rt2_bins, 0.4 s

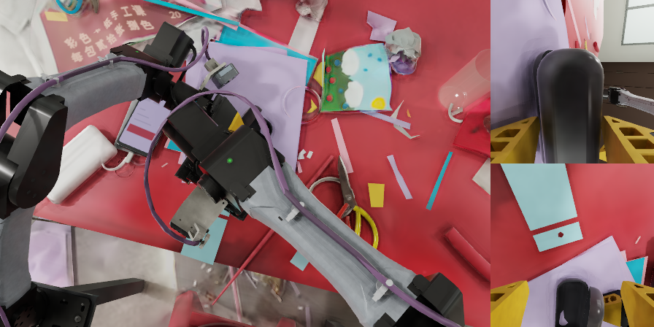R 263 76 86, 2 19 -98, 34 92 19, 75. L 385 70 51, -21 -93 -31, -15 -29 95, 50. Camera 147 9 736, 25 4 -97, 21 -98 2

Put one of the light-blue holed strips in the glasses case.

0 126 149 119 124 119 152 31 128 128 128 128 128 128 130
